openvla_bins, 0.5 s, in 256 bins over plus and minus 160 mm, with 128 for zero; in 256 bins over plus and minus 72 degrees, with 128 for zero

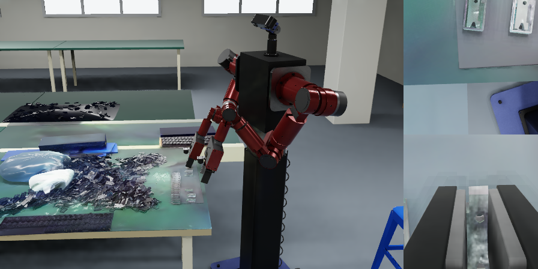R -61 143 2030, -37 87 32, 1 -35 94, 8. L 12 166 1696, -34 89 32, -3 -35 94, 70. Camera 855, 0 -94 -34

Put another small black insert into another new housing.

128 128 128 128 128 128 40 128 128 128 128 128 128 230
